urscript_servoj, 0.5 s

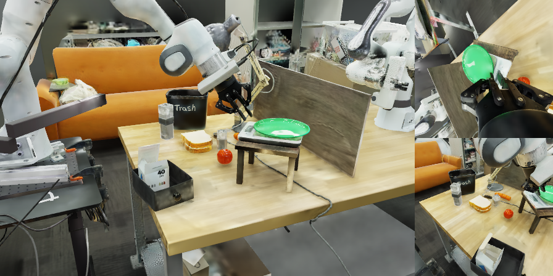R joints -8 27 -15 -118 18 179 -97, 658 -314 223, 48 -31 -82, -70 43 -57, 19. Camera 103 -1239 576, 38 84 -38, 91 -41 0
servoj([-0.1462, 0.4762, -0.2566, -2.0524, 0.3227, 3.1174, -1.6916])
rq_move(200)

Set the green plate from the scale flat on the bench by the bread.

servoj([-0.1829, 0.5296, -0.2225, -2.0048, 0.3306, 3.1222, -1.7030])
rq_move(201)
